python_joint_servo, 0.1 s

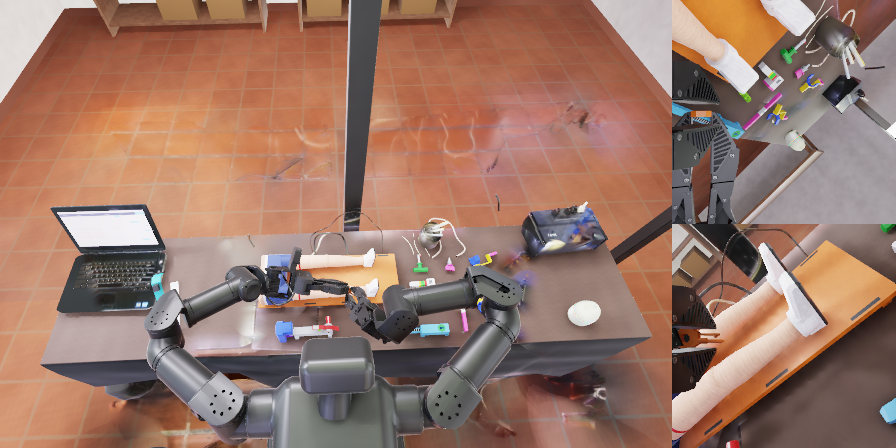R joints -99 -51 103 -144 60 -41 78, 376 -74 170, 71 20 -68, -62 62 -47, 18. L joints -80 53 -96 -106 106 24 -25, 393 -49 180, -4 -95 -32, -71 -20 68, 20. Camera -82 -1 1339, 53 -2 -84, -4 -100 0
right.servo_j([-1.721, -0.891, 1.794, -2.516, 1.052, -0.708, 1.357])
right.gripper.move(0.018)
left.servo_j([-1.390, 0.933, -1.676, -1.859, 1.845, 0.417, -0.443])
left.gripper.move(0.020)

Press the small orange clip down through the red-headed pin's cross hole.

right.gripper.move(0.005)
left.servo_j([-1.388, 0.928, -1.676, -1.857, 1.846, 0.414, -0.439])
left.gripper.move(0.003)
